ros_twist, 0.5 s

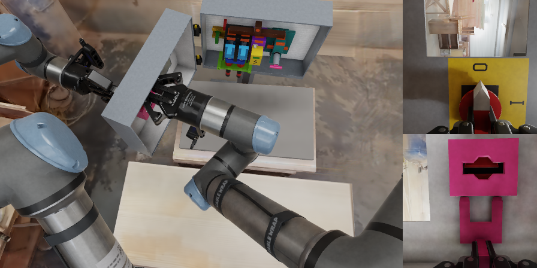R 564 257 1210, 36 93 -1, -93 36 0, 13. L 584 318 1117, -36 -93 0, 1 0 100, 17. Camera 247 80 1769, 35 5 -94, 5 -100 -3

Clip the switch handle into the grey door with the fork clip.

right_twist: {linear: {x: 0.000, y: 0.000, z: 0.001}, angular: {x: 0.00, y: 0.00, z: 0.00}}
right_gripper: {position: 0.000}
left_twist: {linear: {x: 0.001, y: 0.003, z: -0.002}, angular: {x: 0.00, y: 0.00, z: 0.00}}
left_gripper: {position: 0.000}
